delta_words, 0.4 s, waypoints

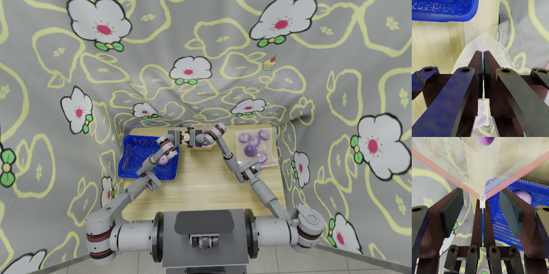R -103 1086 407, -37 86 36, -1 38 -92, 43. L -135 1096 410, 13 92 37, 0 -38 93, 1. Camera 1347, 0 94 35, 100 0 0

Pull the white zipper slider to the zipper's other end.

R left 1 down 1 near 2 tipaway 0 close 43 L right 0 tipaway 0 close 1
